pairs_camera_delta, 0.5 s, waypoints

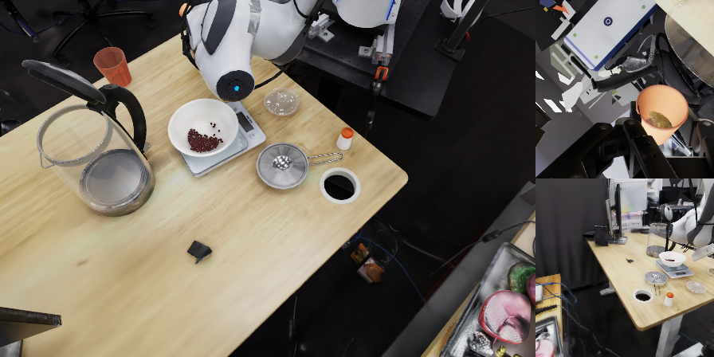R -178 -389 827, -35 -67 65, -56 71 43, 38. Camera 715, 0 -45 -89

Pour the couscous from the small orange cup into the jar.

position x=+6 y=+5 z=+2 rotation rx=-10.3 ry=-17.0 rz=+15.9 grip=-38
